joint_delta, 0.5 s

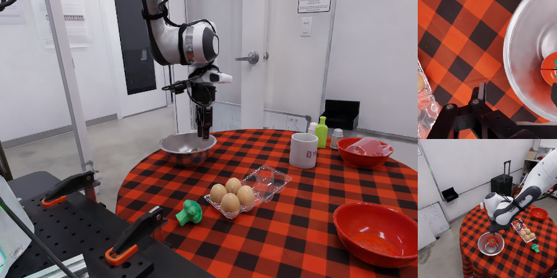R joints -2 50 16 -96 -22 132 65, 600 122 111, -18 -10 -98, 61 77 -19, 76. Camera -16 -399 416, 73 59 -36, 62 -78 -3

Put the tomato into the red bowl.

R564503461484542650727499
